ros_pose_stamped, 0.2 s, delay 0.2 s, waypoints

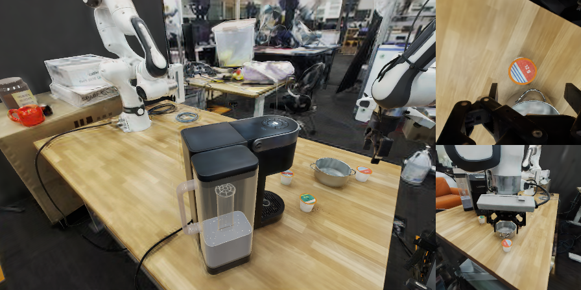R 429 -211 107, 0 0 -100, -58 81 0, 88. Camera 271 597 532, 68 -53 -50, -63 -78 -3
pose: {position: {x: 0.4295, y: -0.2110, z: 0.1065}, orientation: {x: -0.305, y: 0.952, z: -0.001, w: 0.001}}
gripper: {position: 0.0884}

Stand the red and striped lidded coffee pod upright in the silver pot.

pose: {position: {x: 0.4315, y: -0.2163, z: 0.0463}, orientation: {x: -0.304, y: 0.953, z: -0.003, w: -0.003}}
